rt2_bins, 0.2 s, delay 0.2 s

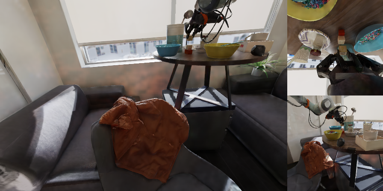R 786 -180 112, 54 -22 -81, 37 93 0, 30. Camera 177 522 148, 78 -41 -47, -49 -87 -6

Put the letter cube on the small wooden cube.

0 128 128 127 128 128 128 255
